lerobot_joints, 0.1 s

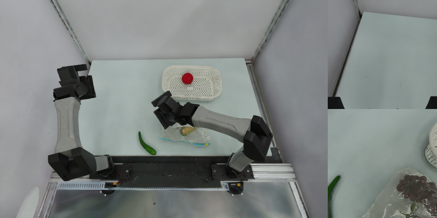R joints 59 91 71 -34 12 14, 225 9 139, 49 38 -78, 64 -77 2, 53. L joints 15 74 77 -48 5 5, 317 382 246, 70 10 -71, 14 -99 0, 38. Camera -177 1 955, 50 3 -87, 0 -100 -3
{"right_j1.pos": 58.5, "right_j2.pos": 91.1, "right_j3.pos": 71.3, "right_j4.pos": -33.7, "right_j5.pos": 12.4, "right_j6.pos": 14.3, "right_grip.pos": 72, "left_j1.pos": 15.5, "left_j2.pos": 73.6, "left_j3.pos": 76.7, "left_j4.pos": -48.5, "left_j5.pos": 5.2, "left_j6.pos": 5.0, "left_grip.pos": 52}

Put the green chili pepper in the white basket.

{"right_j1.pos": 66.3, "right_j2.pos": 90.7, "right_j3.pos": 69.9, "right_j4.pos": -35.3, "right_j5.pos": 15.5, "right_j6.pos": 19.9, "right_grip.pos": 67, "left_j1.pos": 15.5, "left_j2.pos": 73.6, "left_j3.pos": 76.7, "left_j4.pos": -48.5, "left_j5.pos": 5.2, "left_j6.pos": 5.0, "left_grip.pos": 51}
